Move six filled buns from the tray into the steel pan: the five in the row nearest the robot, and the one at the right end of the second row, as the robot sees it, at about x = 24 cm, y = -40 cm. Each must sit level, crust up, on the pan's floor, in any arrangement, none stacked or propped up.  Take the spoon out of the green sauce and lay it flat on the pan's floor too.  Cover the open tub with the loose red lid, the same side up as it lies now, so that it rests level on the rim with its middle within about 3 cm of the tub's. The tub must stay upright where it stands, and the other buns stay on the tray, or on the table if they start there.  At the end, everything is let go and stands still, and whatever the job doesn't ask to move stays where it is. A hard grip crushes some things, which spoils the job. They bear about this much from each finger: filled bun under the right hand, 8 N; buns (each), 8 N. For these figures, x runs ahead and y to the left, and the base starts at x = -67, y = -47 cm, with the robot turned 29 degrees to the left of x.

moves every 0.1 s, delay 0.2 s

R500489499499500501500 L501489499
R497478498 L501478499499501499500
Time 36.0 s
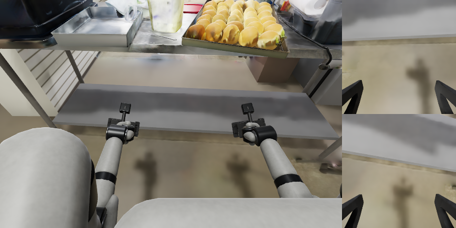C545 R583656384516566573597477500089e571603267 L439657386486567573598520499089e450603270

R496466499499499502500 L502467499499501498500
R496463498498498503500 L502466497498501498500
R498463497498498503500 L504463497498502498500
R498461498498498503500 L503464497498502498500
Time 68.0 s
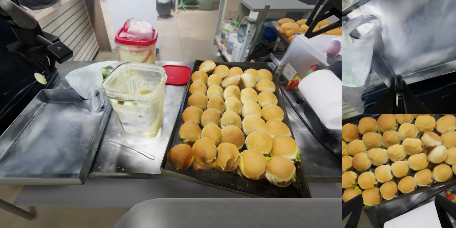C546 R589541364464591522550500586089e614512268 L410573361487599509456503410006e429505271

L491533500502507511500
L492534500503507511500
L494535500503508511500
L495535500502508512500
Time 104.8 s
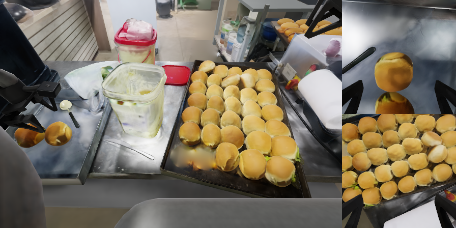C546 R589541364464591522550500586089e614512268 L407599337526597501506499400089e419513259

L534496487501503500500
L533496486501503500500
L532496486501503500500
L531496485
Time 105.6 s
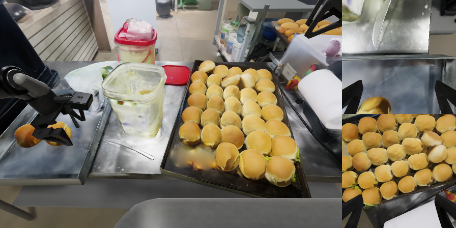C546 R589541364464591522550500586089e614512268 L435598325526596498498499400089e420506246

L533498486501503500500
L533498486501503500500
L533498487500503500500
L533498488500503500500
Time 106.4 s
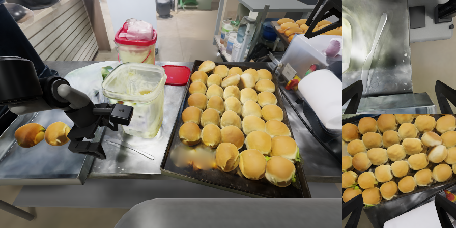C546 R589541364464591522550500586089e614512268 L462596315526597497489500401089e421505242

L538501493499504499500
L542500493499504499500
L540500495499504500500
L540500496499504499500
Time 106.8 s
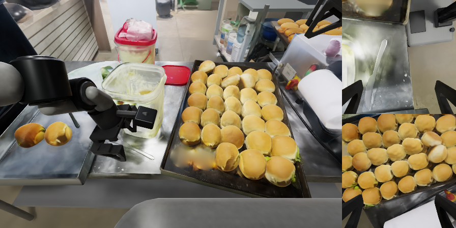C546 R589541364464591522550500586089e614512268 L475596313525597497485501401089e421506247

L541499497499504499500
L541498500499504499500
L542499501499504499500e516499537
L541500501499504499500e519499537
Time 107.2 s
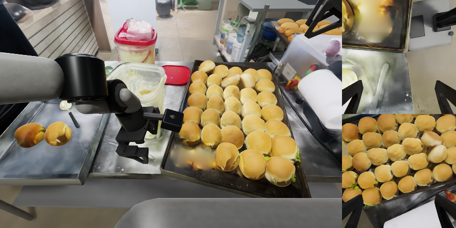C546 R589541364464591522550500586089e614512268 L489597312525597495482500402089e423506258

L538499505500504500500
L537499504499504500500
L540498506500504500500
L540501502499503500500
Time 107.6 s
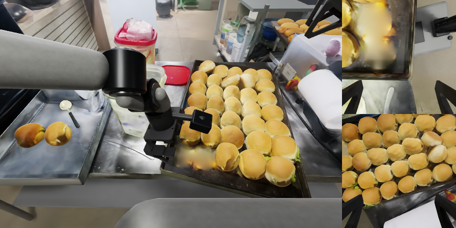C546 R589541364464591522550500586089e614512268 L505597312525597494476500403089e429507272

L540500502499503499500
L539500503498504499500
L539500504498504499500
L539500503499503500500
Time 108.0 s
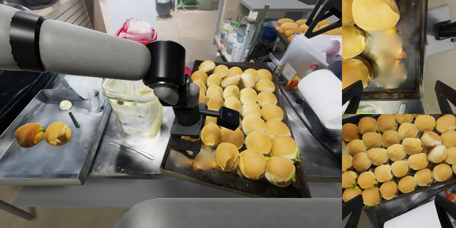C546 R589541364464591522550500586089e614512268 L519596314524597493472500404089e437511285

L526500499
L523500499499502499500
L521500502498501499500
L524499503499502499500
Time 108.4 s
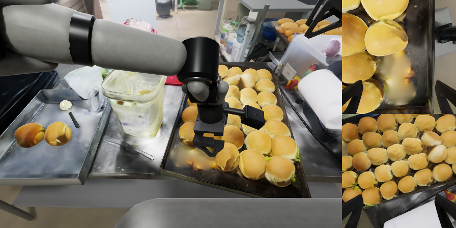C546 R589541364464591522550500586089e614512268 L531597316524597492468500405089e447514294

L517499498
L513499499
L512499501
L513499501499501500500
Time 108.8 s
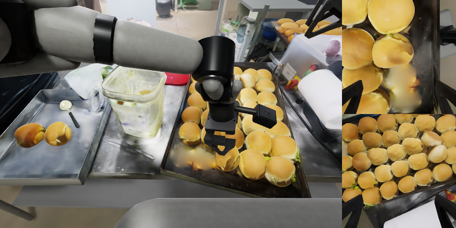C546 R589541364464591522550500586089e614512268 L538597317524597492466501406089e452516297

L512500498
L510499500
L509499500
L509499500
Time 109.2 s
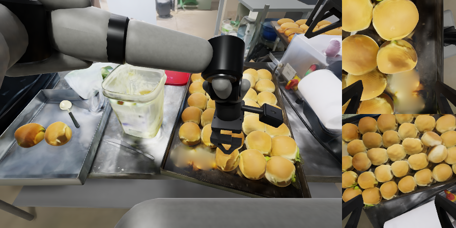C546 R589541364464591522550500586089e614512268 L542597318524597492465501406089e455516299

L508499499
L506499499
L503499499
L502499499
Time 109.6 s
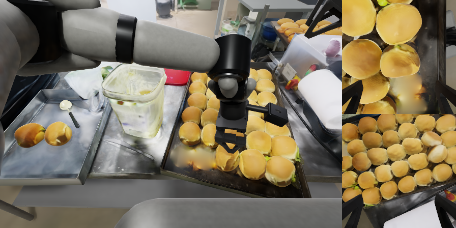C546 R589541364464591522550500586089e614512268 L544596318524597493465501406089e457517300

hold
hold
hold
hold
hold
